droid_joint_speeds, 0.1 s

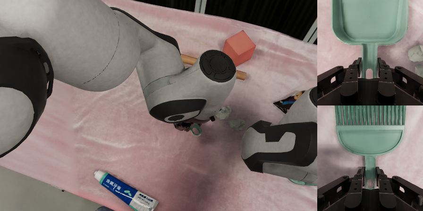R joints 4 16 1 -145 -2 161 37, 452 -209 27, -1 -1 -100, -97 -25 1, 19. L joints 9 19 -34 -136 34 151 -143, 457 25 64, 9 7 -99, 70 -71 1, 28. Camera 87 -14 840, 44 17 -88, 36 -93 0

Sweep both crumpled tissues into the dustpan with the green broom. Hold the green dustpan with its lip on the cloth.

[-0.19, -0.41, 0.10, 0.21, 0.85, -0.79, -0.74, 1.00, 0.41, -0.45, -0.34, -0.08, -0.67, -0.10, 1.56, 1.00]
